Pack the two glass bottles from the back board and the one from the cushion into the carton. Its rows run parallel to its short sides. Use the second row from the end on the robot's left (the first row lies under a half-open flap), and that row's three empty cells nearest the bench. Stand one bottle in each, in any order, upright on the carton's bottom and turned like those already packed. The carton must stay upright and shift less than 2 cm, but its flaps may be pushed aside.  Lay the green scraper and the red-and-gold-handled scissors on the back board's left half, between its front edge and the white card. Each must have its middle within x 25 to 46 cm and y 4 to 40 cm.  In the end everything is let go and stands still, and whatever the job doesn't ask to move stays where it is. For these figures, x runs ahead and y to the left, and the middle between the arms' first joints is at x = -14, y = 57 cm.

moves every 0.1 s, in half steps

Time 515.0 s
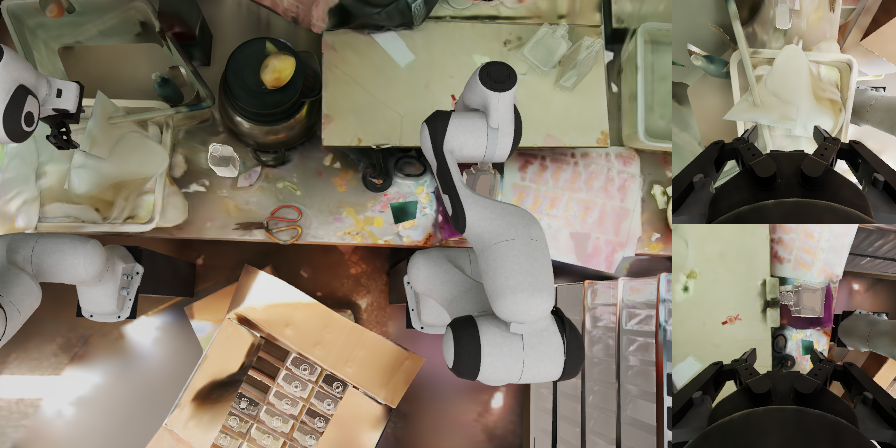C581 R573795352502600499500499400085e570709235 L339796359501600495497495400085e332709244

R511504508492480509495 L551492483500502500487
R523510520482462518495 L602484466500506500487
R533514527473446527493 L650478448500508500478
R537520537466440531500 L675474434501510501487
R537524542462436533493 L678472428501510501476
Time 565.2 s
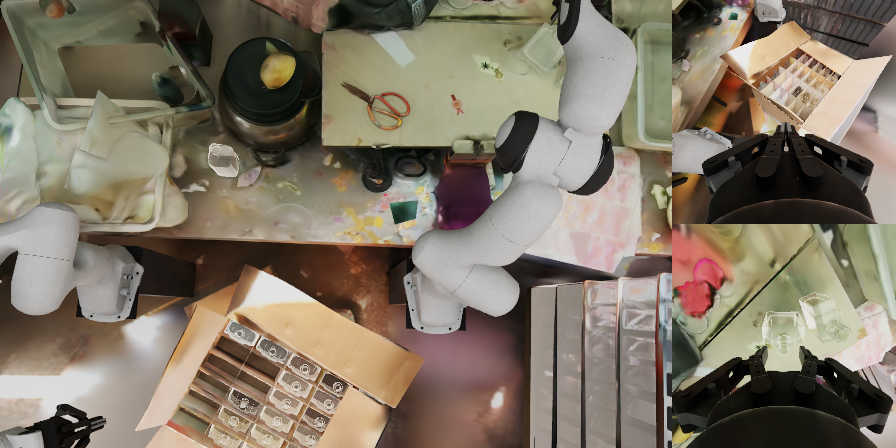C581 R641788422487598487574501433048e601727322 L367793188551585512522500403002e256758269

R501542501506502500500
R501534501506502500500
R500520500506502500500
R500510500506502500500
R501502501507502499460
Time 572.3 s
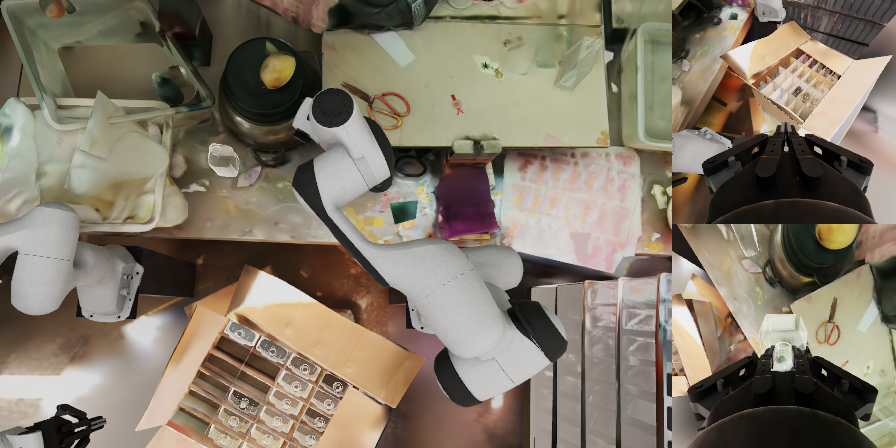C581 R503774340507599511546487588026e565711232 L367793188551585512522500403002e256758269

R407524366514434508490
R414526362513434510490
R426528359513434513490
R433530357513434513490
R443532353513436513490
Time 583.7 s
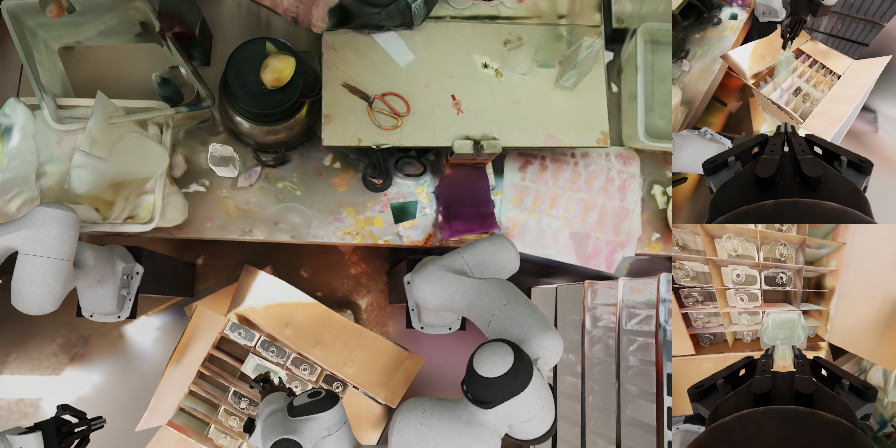C581 R458832206480594528416469545026e574723215 L367793188551585512522500403002e256758269

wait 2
R503502500501500496490
R504502499501500493490
R506502497503500489490
R507502496503502486490
R503500497504502487490
R503500500503500489490
R506500500504500490490
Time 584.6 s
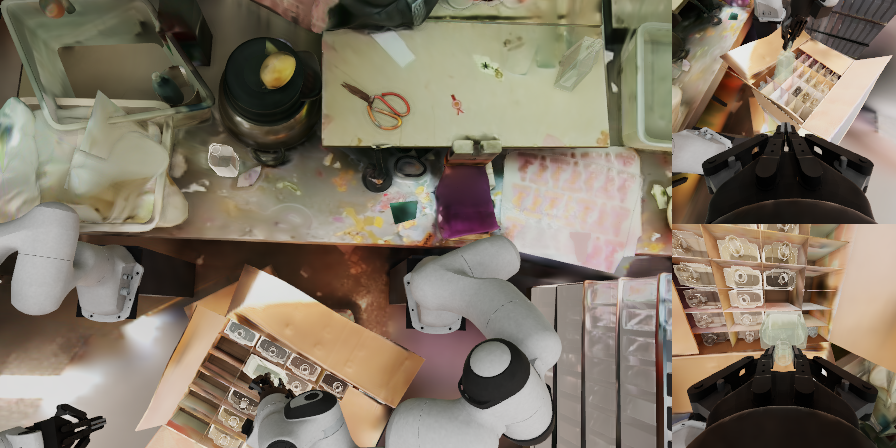C581 R458832206483594528416471546026e573723214 L367793188551585512522500403002e256758269

R506500500504498490490
R504504501504498490490
R503510500504498490490
R504514501504498490490
R504518501504498490490
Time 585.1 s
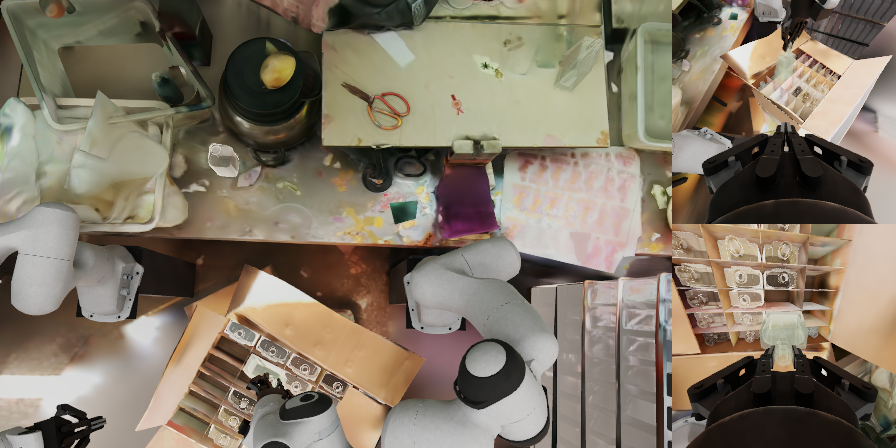C581 R457832205485595528415473546026e571723214 L367793188551585512522500403002e256758269

R503518503506498491490
R503520503506498491490
R501518504506498491490
R500518503507500490490
R499518504508500491490
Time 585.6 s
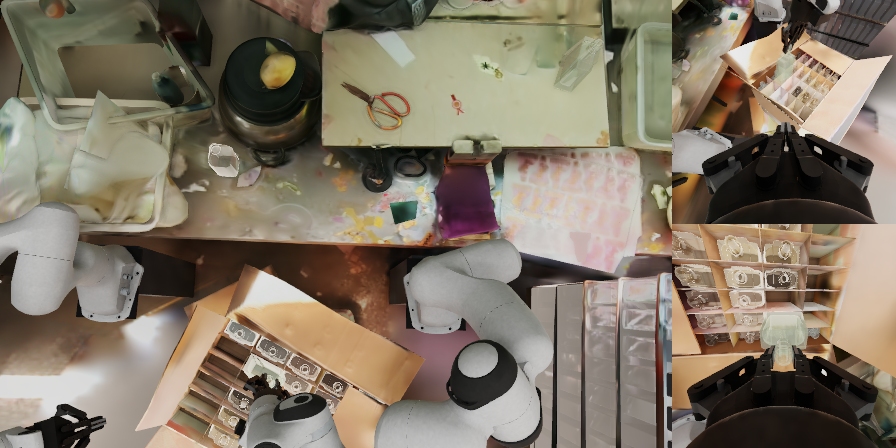C581 R456833205488595529415475546026e568723214 L367793188551585512522500403002e256758269

R499520504508500491490
R501518504508498494490
R504516507507498496490
R506514508507498496490
R506514508507498496490
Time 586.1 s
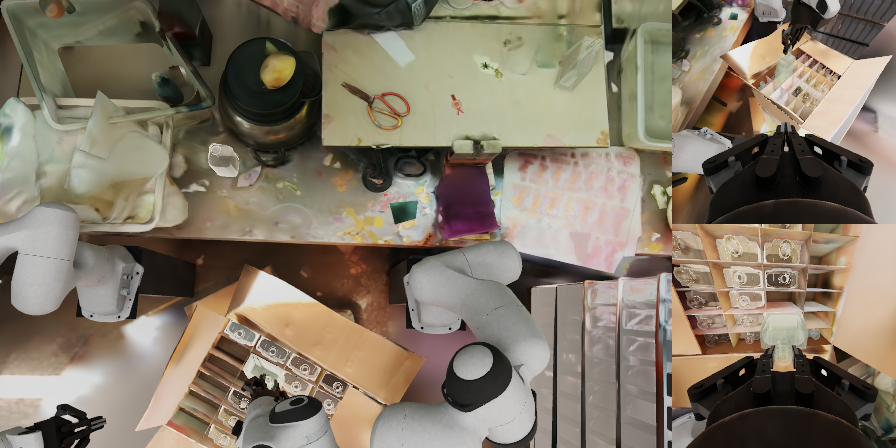C581 R455834204490595530415476546026e566725213 L367793188551585512522500403002e256758269

R506514508507498496490
R506514508506498497490
R507512507
R507508507
R506504506
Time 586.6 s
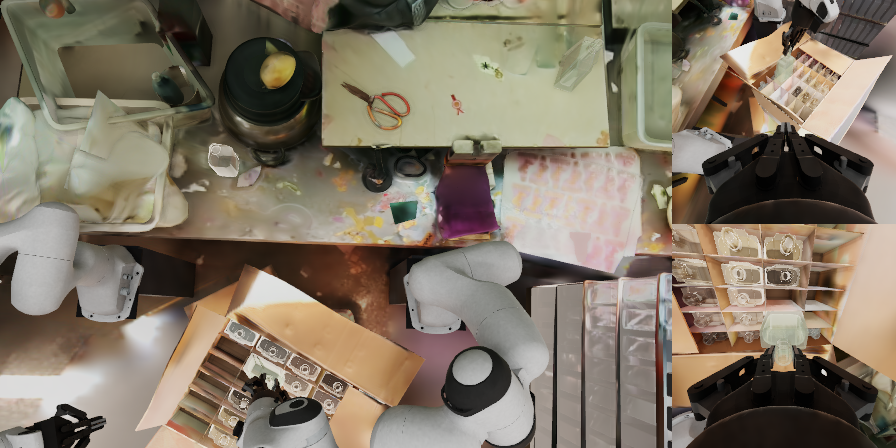C581 R455835205490594532414476545026e566726211 L367793188551585512522500403002e256758269

R506502506
R506502506
R504502504
R504502504
R504502504
R504500504
R506500503
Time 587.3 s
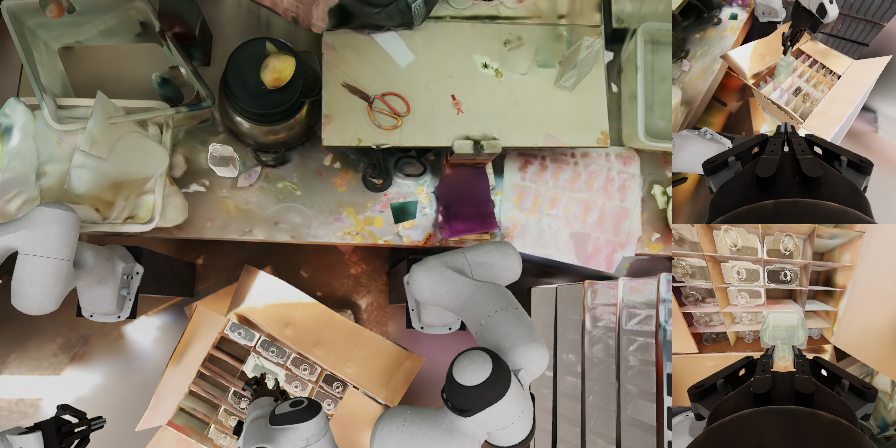C581 R455835205491594532414476545026e566726211 L367793188551585512522500403002e256758269

R506500503
R506500503
R506500503
R499504504499502496490
R493506507497500494490
R486508509496500493490
R479510507494500492490
R473510504491500492490
R470510502491500492490
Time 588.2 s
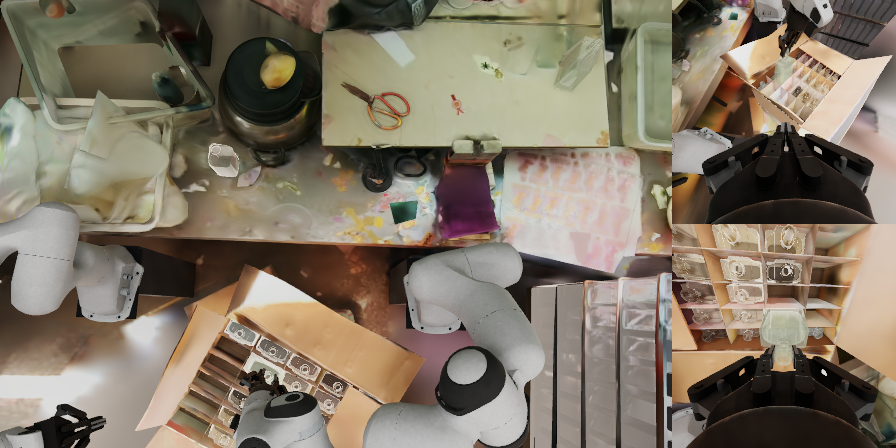C581 R454837208495595530413481545026e563727211 L367793188551585512522500403002e256758269

R467510499491500492490
R465508496493498493490
R462506496491498494490
R462506496491498494490
R462512496493498496490
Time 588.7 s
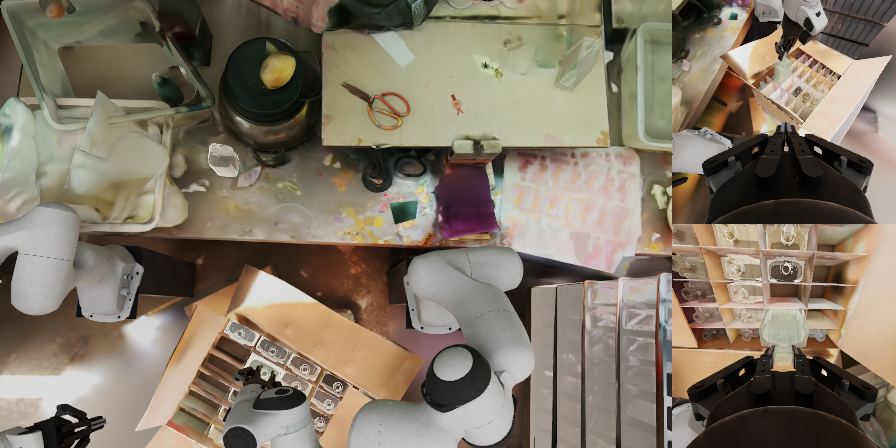C581 R452839209501596527412488546026e557727211 L367793188551585512522500403002e256758269

R463518495493498499490
R467522493
R470528493
R470532493
R472538492
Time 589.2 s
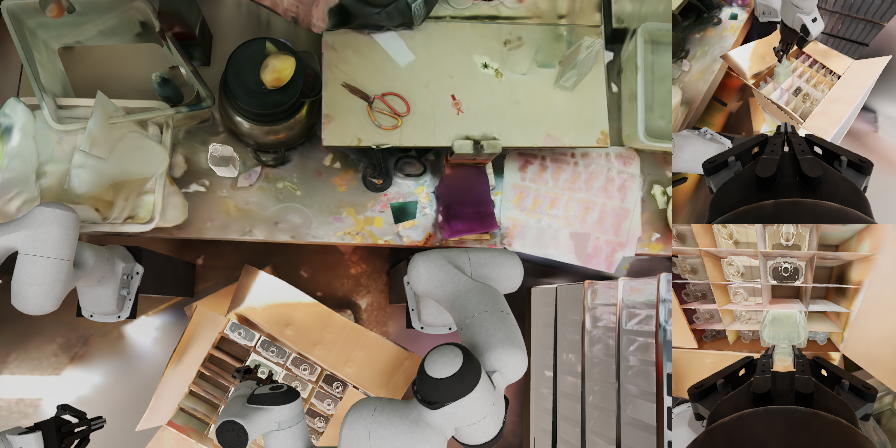C581 R450842210504597524412492546026e554728212 L367793188551585512522500403002e256758269

R473544493
R473550493500498506490
R472554494501498507490
R473554496501498507490
R473552496501498507490
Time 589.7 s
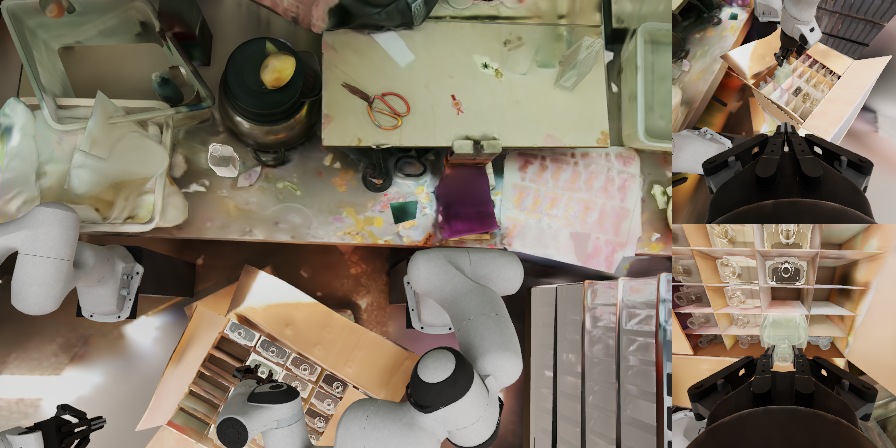C581 R450847209504597524412492547026e552731210 L367793188551585512522500403002e256758269

R473550499500498506490
R473550499500496506490
R473550499500496506490
R473548499500496506490
R475548500503496506490
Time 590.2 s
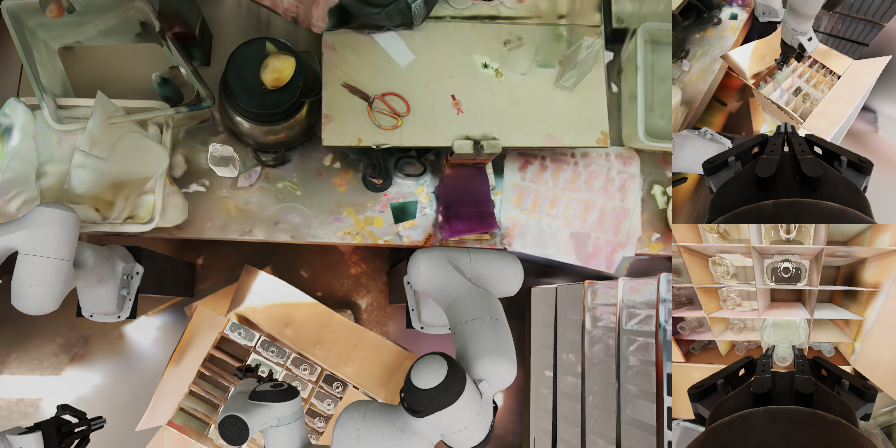C581 R449853209504597523412492547026e550734208 L367793188551585512522500403002e256758269

R475546500503498506490
R475546500503498506490
R475546500500498506490
R473544502500498506490e472524494
R473544502500496506490
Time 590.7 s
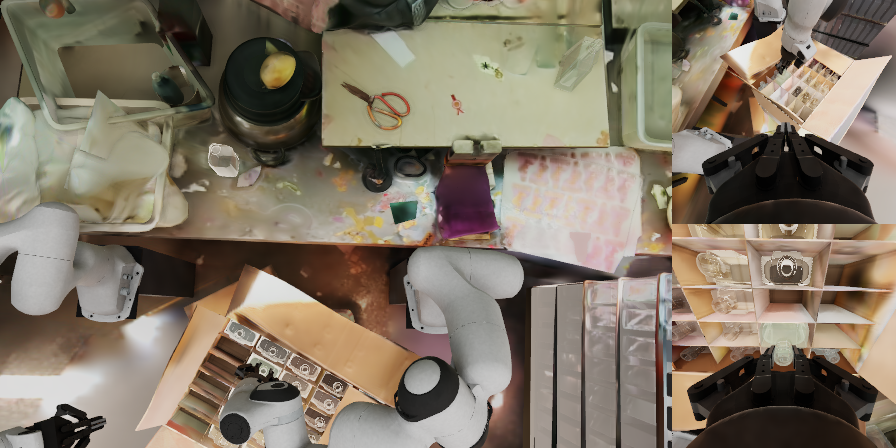C581 R449859209504597524412492547026e548737206 L367793188551585512522500403002e256758269

R473542502500496506490
R475542503500496506490
R475542503501498507490
R475542503501498507490
R473542504503498506490
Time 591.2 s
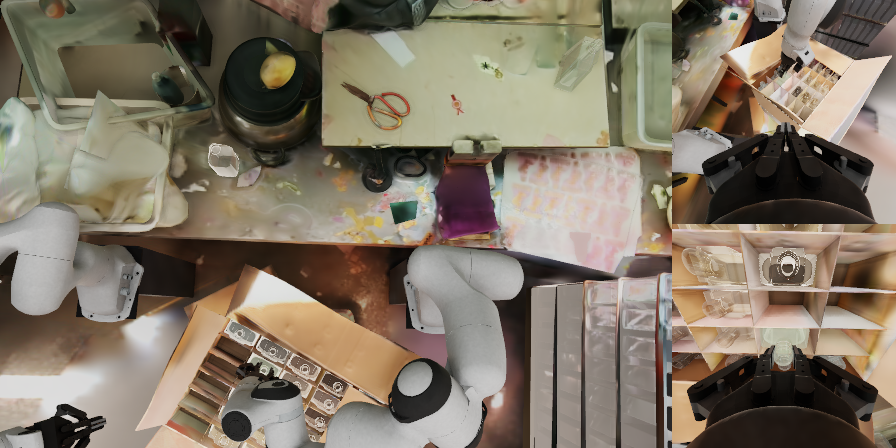C581 R448865208504597524412492547026e546740205 L367793188551585512522500403002e256758269

R473540504501498504490
R473538504
R475534503
R476532502
R477530503
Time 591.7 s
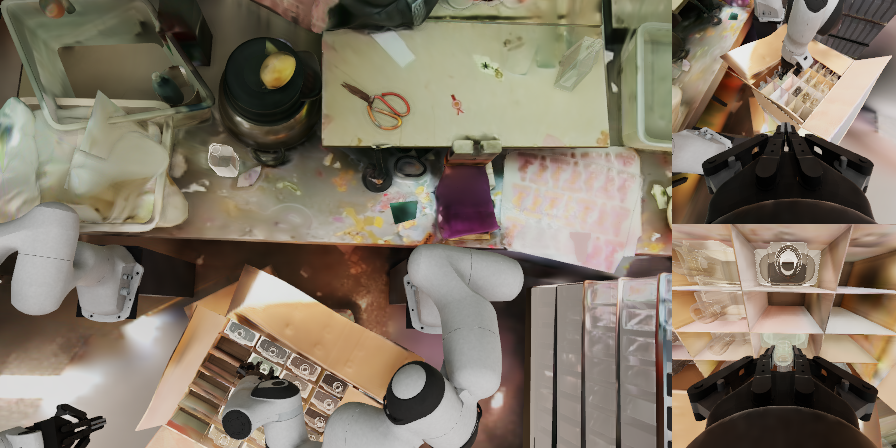C581 R448869209504597524412492547026e544743204 L367793188551585512522500403002e256758269

R477530503
R477524503
R479520502
R479516502
R479514502
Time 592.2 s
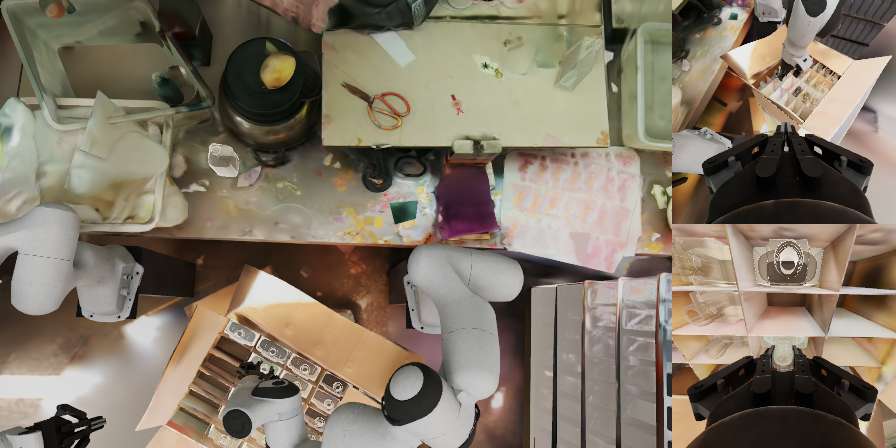C581 R448871209504597524412492547026e543744204 L367793188551585512522500403002e256758269

R479512502
R479512502
R480510503
R482506502
R482498502
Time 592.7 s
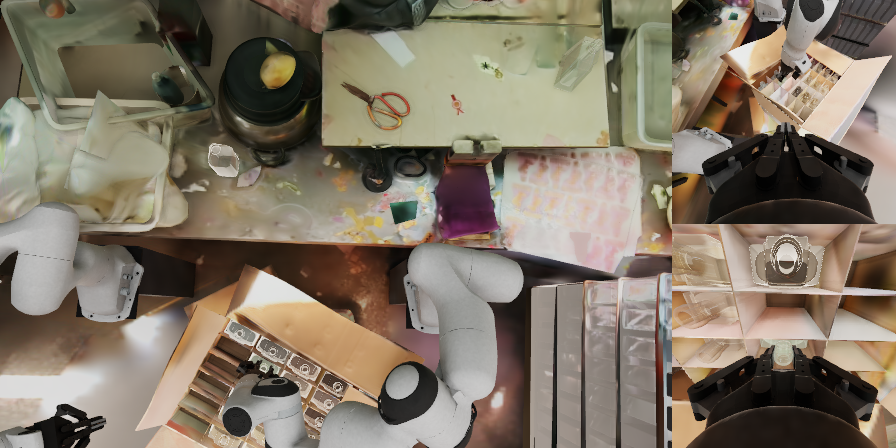C581 R447873209504597524412492547026e542745204 L367793188551585512522500403002e256758269

R486496500
R486496500
R486496500
R486496500
R486496500
R489496500
R492496500
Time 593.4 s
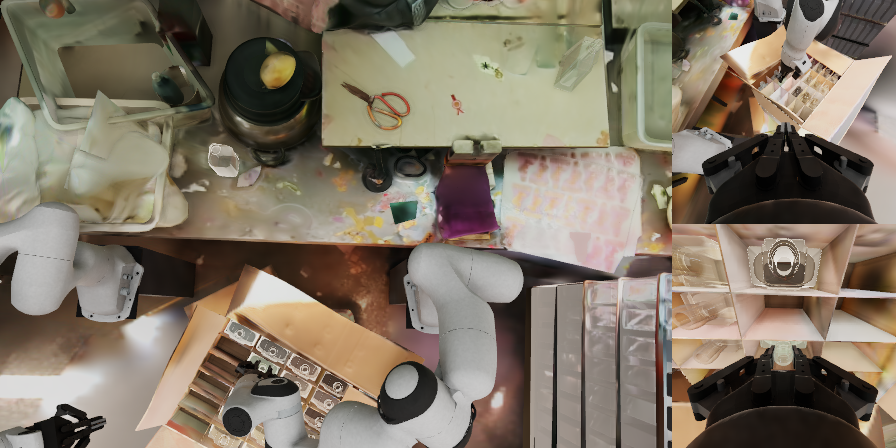C581 R446873209503597524412491546026e541745204 L367793188551585512522500403002e256758269

R492496500
R493496499
R493496499
R494496500
R494496500
R494496500
R494496500
R494496500
R494496500
R496494501501500501516
R497492500501500501516
R497492500501500501516
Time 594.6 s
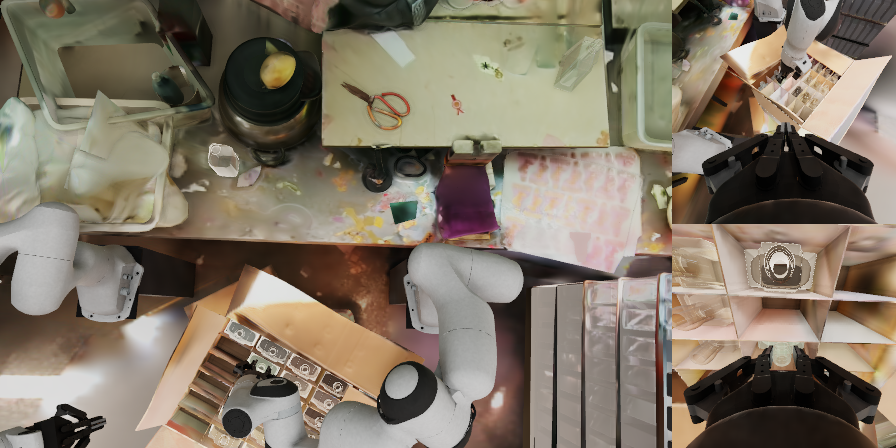C581 R444872209500597525411489545036e542745204 L367793188551585512522500403002e256758269

R508496500499502499510
R524462498497504494500
R533424498499504493500
R538382498499504493500
R545354497497504492500
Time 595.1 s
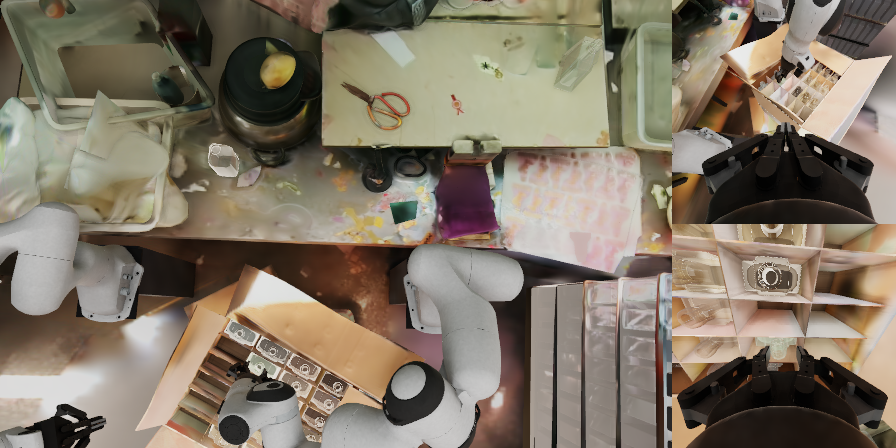C581 R441863208497596527411485543042e544742205 L367793188551585512522500403002e256758269

R552344504494504492500
R565348508491506486500
R585366528491508483500
R596380542491508480500
R609400577493516479507
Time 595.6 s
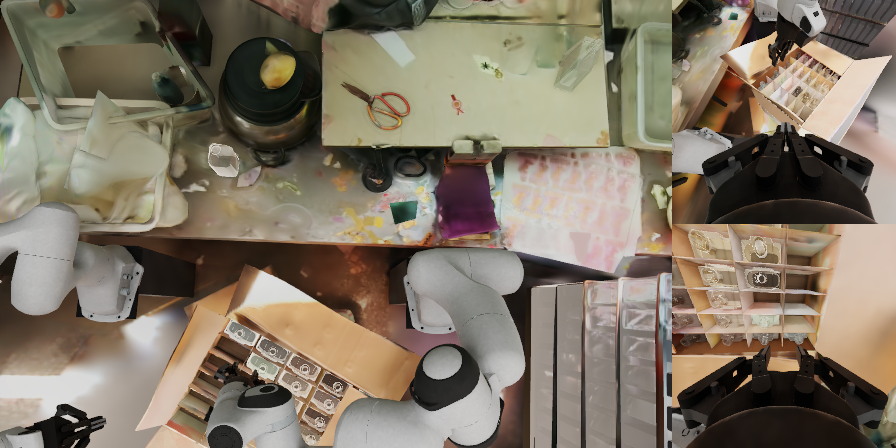C581 R440833213493596528413481545043e554728212 L367793188551585512522500403002e256758269

R622418604494524475507
R628444629494528475511
R631466644493528473506
R632484648493528473510e542424603
R634494646491528472505e540436593
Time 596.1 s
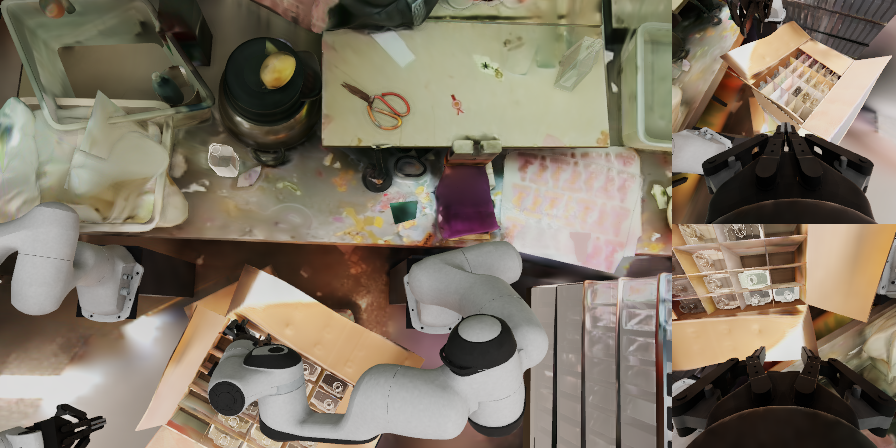C581 R450816241501595532420482557059e563716223 L367793188551585512522500403002e256758269

R639506638491528472510
R645512632490528473506
R655524625493528473508
R663530619493526473500
R674540611494524475500e564500501
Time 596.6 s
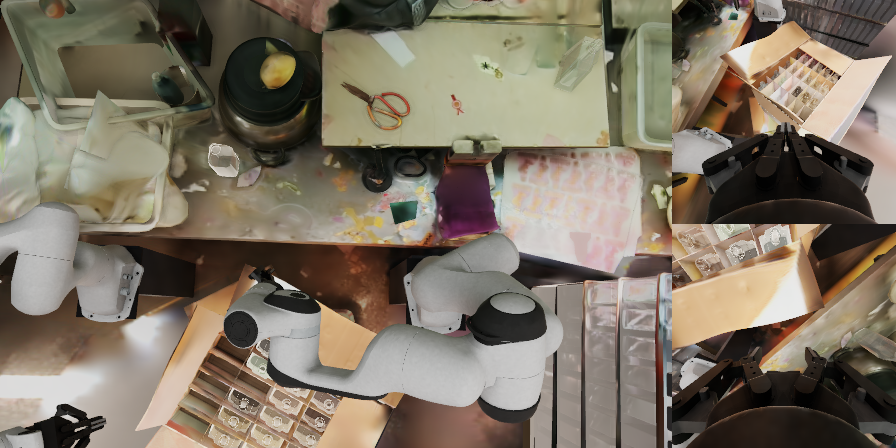C581 R467812268513595529432488572068e570711230 L367793188551585512522500403002e256758269

R684544604497524475500e571508488
R694552591496524476500
R701558584496522476500
R703562580496522476500
R704562575494522477500
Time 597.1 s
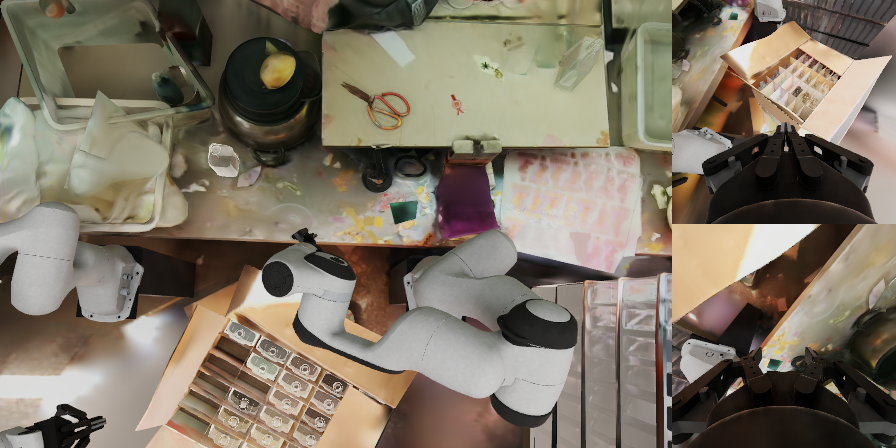C581 R493817289524593527444491582068e580714227 L367793188551585512522500403002e256758269

R703562574493524479500
R701562573494524480500
R698562573493524482500
R697562574493522482500e520520477
R687576575493524482500e453524459
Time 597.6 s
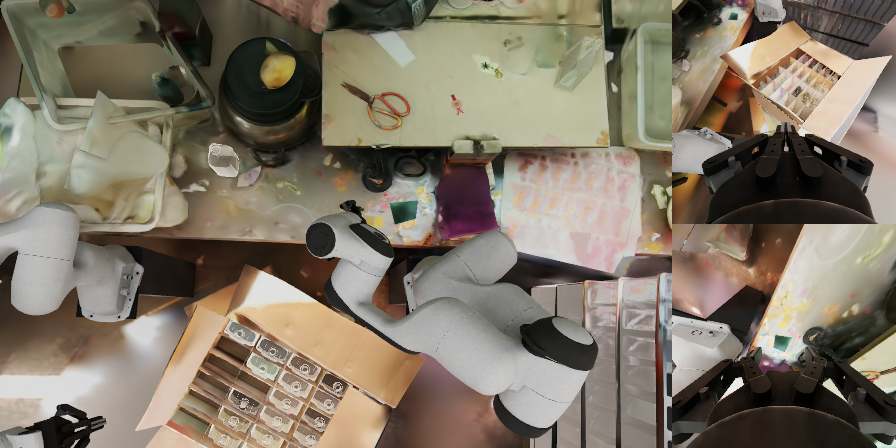C581 R522824307534591524458492590068e583720220 L367793188551585512522500403002e256758269

R681592573491526483500
R664620564490528482500e245752315
R657638569494530483500e211736363
R652666569497532480500e200680445
R646690563496534479500e196624534
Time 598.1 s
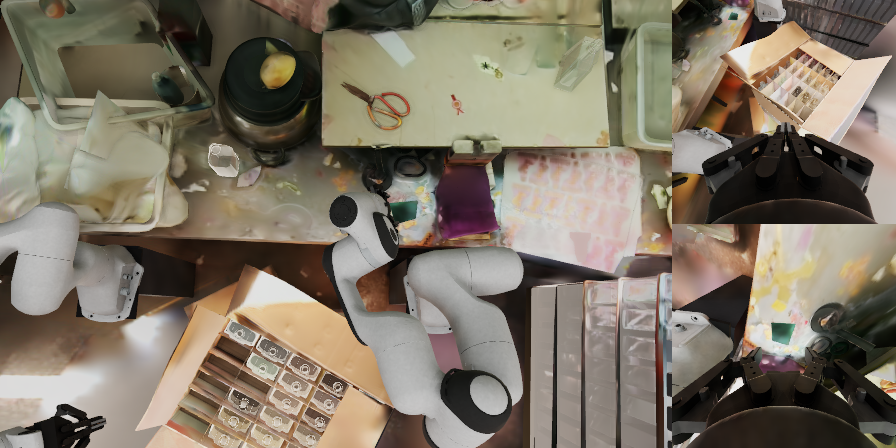C581 R540840319542589518471494595068e554740203 L367793188551585512522500403002e256758269

R618658538491526483500e268568563
R581618507487520490500e348522569
R538574481483512497500
R507542467484504504500
R498530459484500507500
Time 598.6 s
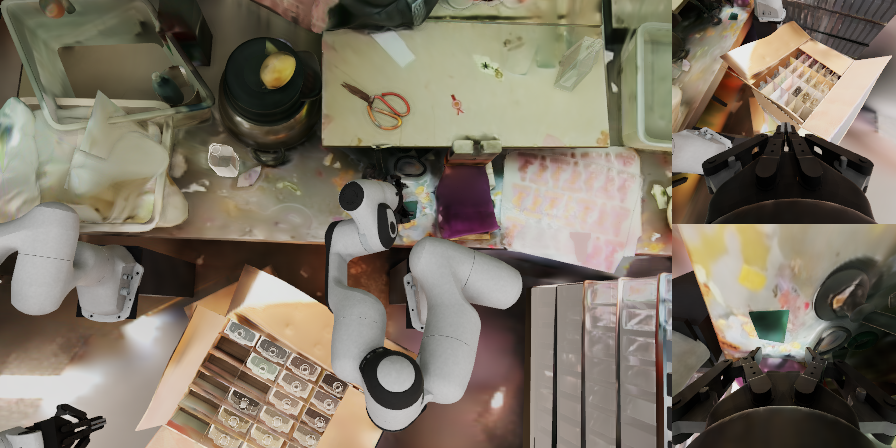C581 R551854327551584515480495598068e526751210 L367793188551585512522500403002e256758269

R504526456486500509500
R510524456486502506500
R515520462487502504500
R514512472492502503500
R511506483493502501500
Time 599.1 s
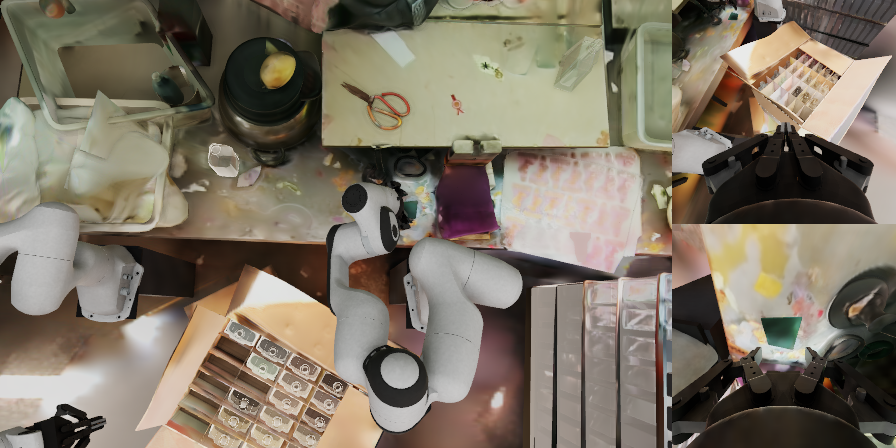C581 R552857322549587510480499598068e528748210 L367793188551585512522500403002e256758269

R506502494
hold
R499498504
R497498506
R497498506
R497498506
R497498506
R497498506
R497498506
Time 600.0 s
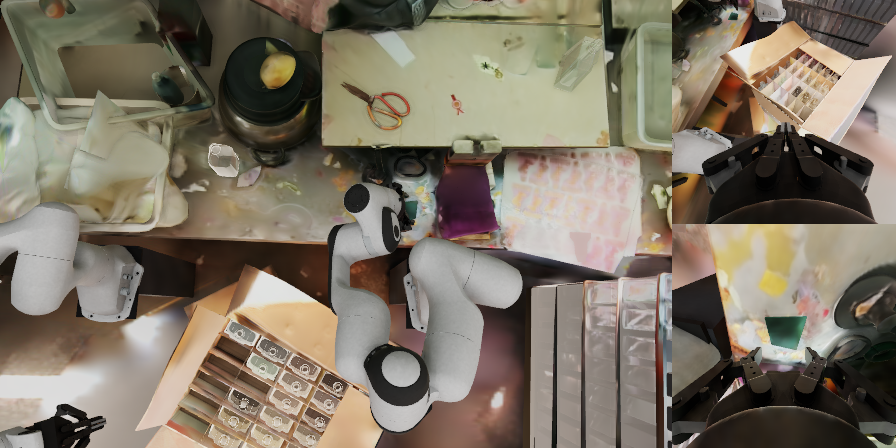C581 R552857321549587509481501598068e528747211 L367793188551585512522500403002e256758269

R499496504
R497496503
R500498500
hold
hold
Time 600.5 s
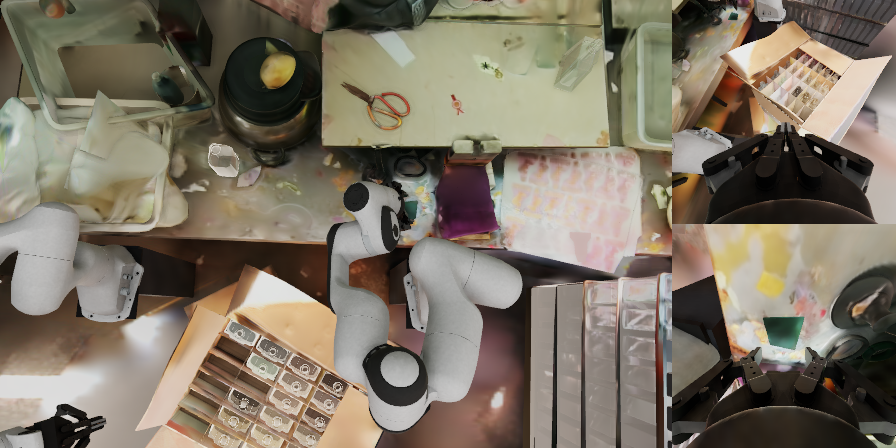C581 R552857322549587509481500598068e527747211 L367793188551585512522500403002e256758269

hold
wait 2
R501510499
R503520500
R503522500
R501526501503502500500
